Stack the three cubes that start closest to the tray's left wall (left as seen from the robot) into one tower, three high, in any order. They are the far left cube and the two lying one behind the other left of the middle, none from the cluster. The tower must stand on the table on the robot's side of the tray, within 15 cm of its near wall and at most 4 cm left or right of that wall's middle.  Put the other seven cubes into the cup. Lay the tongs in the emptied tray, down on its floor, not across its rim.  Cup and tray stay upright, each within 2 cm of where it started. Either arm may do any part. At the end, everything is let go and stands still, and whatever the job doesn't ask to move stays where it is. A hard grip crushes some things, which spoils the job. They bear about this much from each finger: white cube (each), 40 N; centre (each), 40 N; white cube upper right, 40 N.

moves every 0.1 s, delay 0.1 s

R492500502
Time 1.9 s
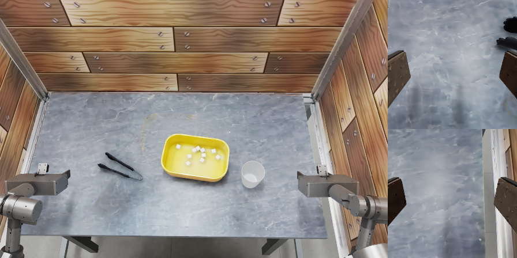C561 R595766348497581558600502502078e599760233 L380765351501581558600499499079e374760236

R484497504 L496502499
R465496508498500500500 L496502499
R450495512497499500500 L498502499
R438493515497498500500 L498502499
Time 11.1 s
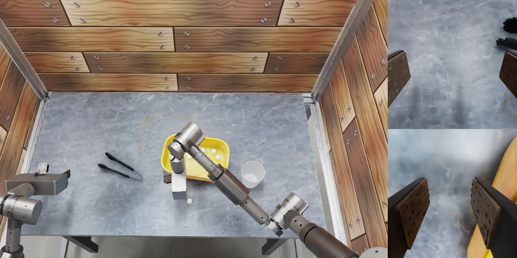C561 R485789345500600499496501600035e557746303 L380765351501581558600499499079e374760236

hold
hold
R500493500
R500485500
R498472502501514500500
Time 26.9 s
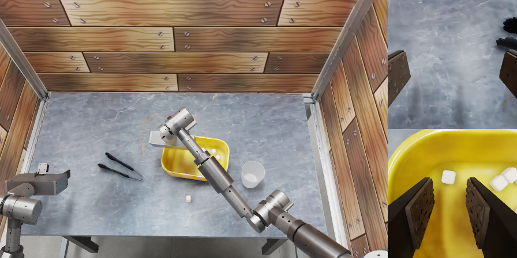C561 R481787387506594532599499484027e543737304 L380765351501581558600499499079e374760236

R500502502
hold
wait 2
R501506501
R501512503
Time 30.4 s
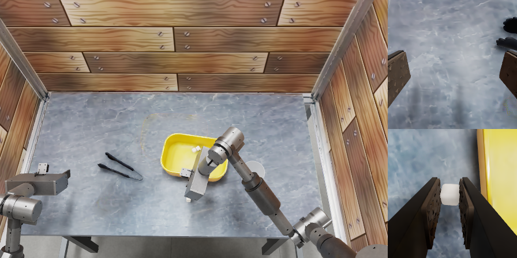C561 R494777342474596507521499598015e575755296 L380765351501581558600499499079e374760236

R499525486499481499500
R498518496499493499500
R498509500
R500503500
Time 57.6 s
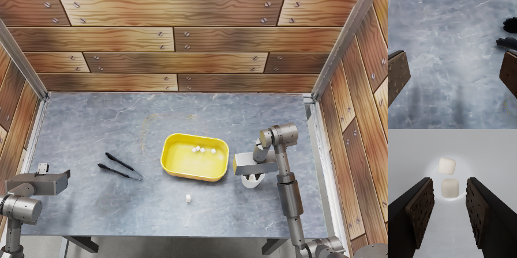C561 R549789355500600499600500510027e579759285 L380765351501581558600499499079e374760236

R500459501
R497454503
R495454505502499500500
R481467515503499500500
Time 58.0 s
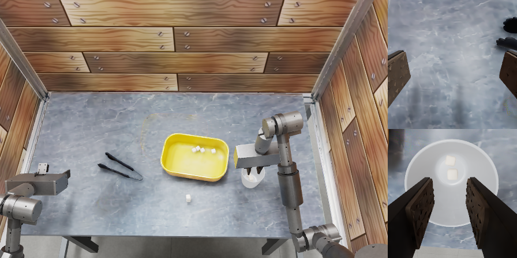C561 R548773356500600499599500511027e577756294 L380765351501581558600499499079e374760236

R468481524504499501500
R456499532504499501500
R449512537504499501500
R449524536505498501500
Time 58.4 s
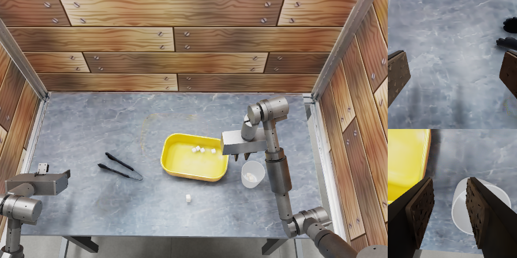C561 R535768367500600505599500511027e569750303 L380765351501581558600499499079e374760236

R453530534505498500500
R466535526503499500500
R476537519502499500500
R489530510
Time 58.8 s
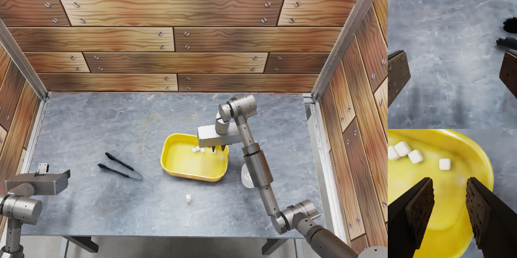C561 R517783382499599511599499513027e562747304 L380765351501581558600499499079e374760236

R496521504501500500500
R499510502
R500503500
hold
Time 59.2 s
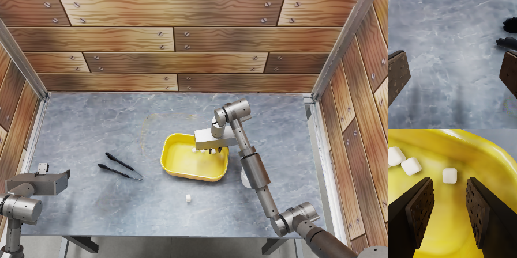C561 R516788383499599512599499513027e562747303 L380765351501581558600499499079e374760236

hold
R500506501
R499512502499502500500
R499515502
R499516502
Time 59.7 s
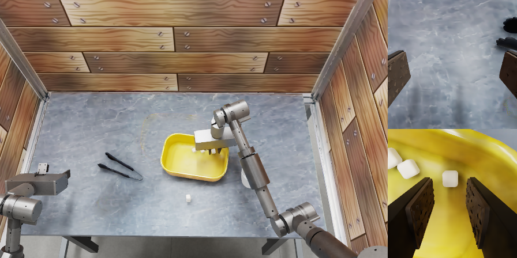C561 R516792383499599511599499512027e562748302 L380765351501581558600499499079e374760236

R499514501
R500512501
R500507501499500500495
R500502500499500500495
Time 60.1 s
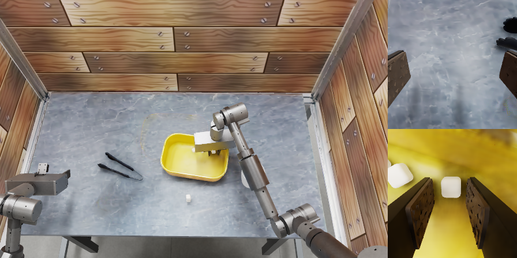C561 R515797384499599511599499512026e562748302 L380765351501581558600499499079e374760236

R500500500500500500492
R500500500500500500492
R500501500500500500492
R500500500500500500493
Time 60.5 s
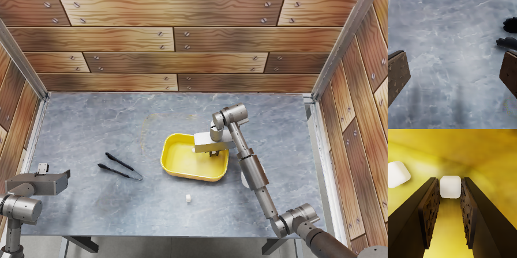C561 R515797384499599510599499512016e562748302 L380765351501581558600499499079e374760236

R500500499500500500495
hold
hold
R500500500500500500506
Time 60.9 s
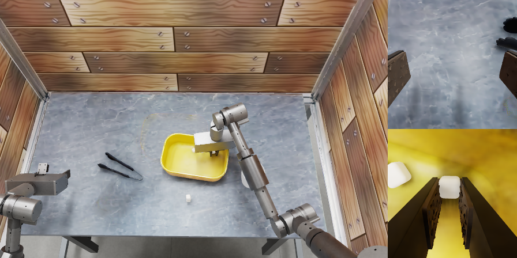C561 R515797384499599510599499512014e562748302 L380765351501581558600499499079e374760236

R500493500
R501485499
R500471497
R500460496
R507453491
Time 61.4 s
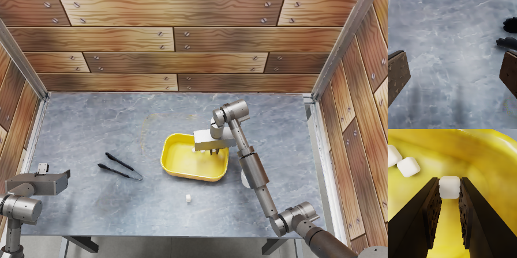C561 R515787382499599510599499512014e561747304 L380765351501581558600499499079e374760236

R514451486499500500500
R529459476497501500500
R542466469496501500500
R550479464496501499500
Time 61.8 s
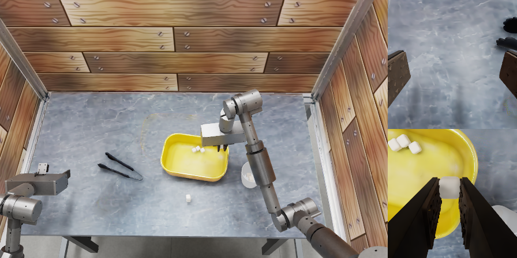C561 R524770374499600508599500511014e564746305 L380765351501581558600499499079e374760236

R552487463496501499500
R548502467496501500500
R542513472496500500500
R526528482
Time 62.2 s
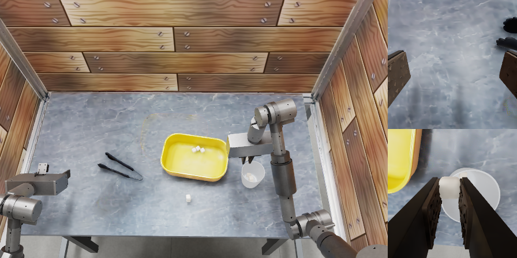C561 R544767360500600502599500510014e573752300 L380765351501581558600499499079e374760236

R511538491
R504541496
R502540498
R500531499
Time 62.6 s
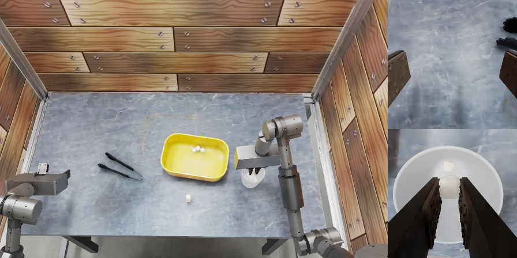C561 R549781357500600501599500510014e579758290 L380765351501581558600499499079e374760236

R500522498
R500510499499500500514
R500503499499501500513
hold
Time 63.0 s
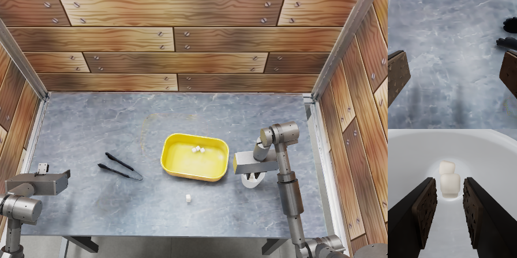C561 R549789356500600499599500510025e580760285 L380765351501581558600499499079e374760236

hold
hold
hold
R500492500
R500484500
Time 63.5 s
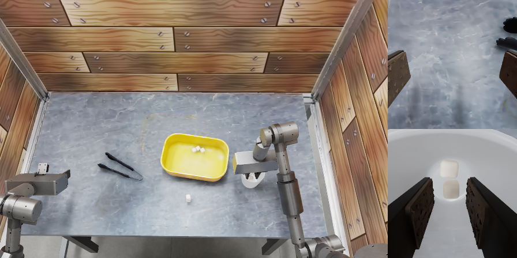C561 R549789356500600499599500510027e579759286 L380765351501581558600499499079e374760236

R500470501
R500459501
R496456504501497500500
R491459506501494500500
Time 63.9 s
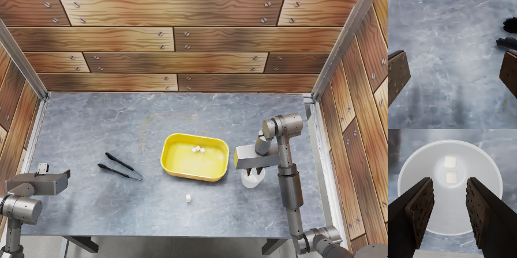C561 R548776356500600499599500511027e577756293 L380765351501581558600499499079e374760236

R474476517502489500500
R459491526502485501500
R449507530502485501500
R445517533502485500500
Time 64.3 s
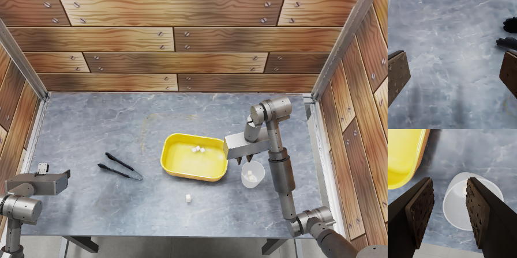C561 R537768365499600501596500527027e572750304 L380765351501581558600499499079e374760236

R445524532501486500500
R446526532501487501500
R453529528501488501500
R460531524501489500500
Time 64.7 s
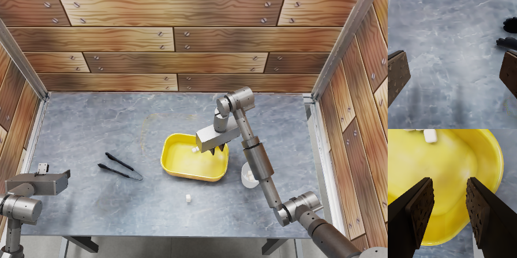C561 R515778378498600503589500545027e563743310 L380765351501581558600499499079e374760236

R476526514501492500500
R488519507501495500500
R496510502
R499502500
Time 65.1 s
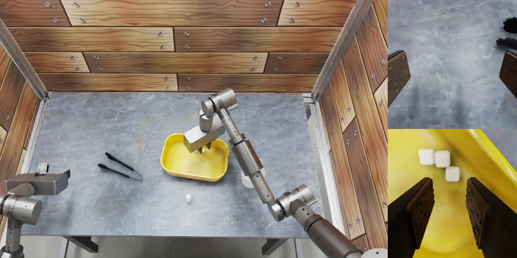C561 R506788384498600504584500554027e559740312 L380765351501581558600499499079e374760236

hold
hold
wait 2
R501506500
R501513501500499500500
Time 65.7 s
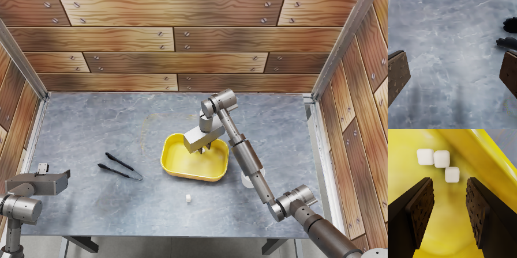C561 R506789384498600504584500554027e559740312 L380765351501581558600499499079e374760236

R500515501
R500516500
R500514500
R500512500
